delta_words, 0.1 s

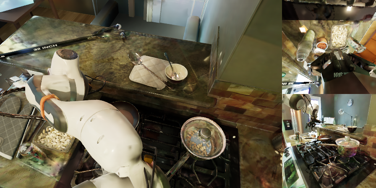R -373 712 433, -40 91 -7, -24 -18 -95, 25. Camera 896, 1 80 60, 100 -1 0

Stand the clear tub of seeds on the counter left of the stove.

done
